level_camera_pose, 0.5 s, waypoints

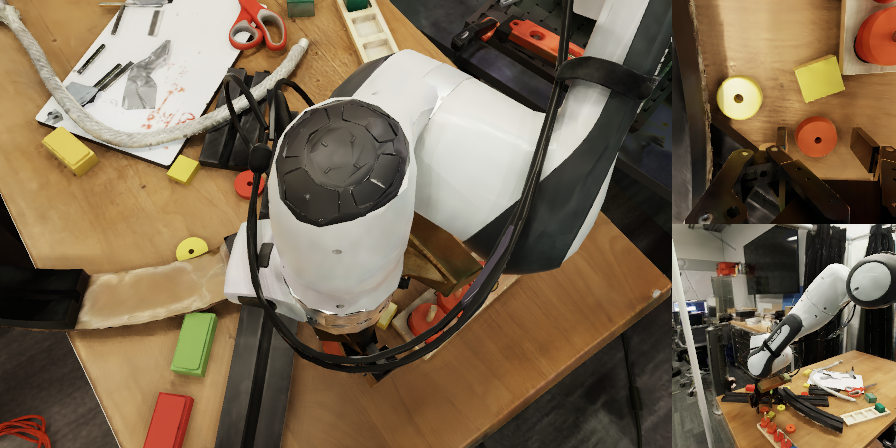R 11 582 159, 3 100 0, 59 -2 -81, 58. Camera 596, 1 89 45, 100 -1 0
R503646290503600500559498419058

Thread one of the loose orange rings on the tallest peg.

R502646290500600501559500419058
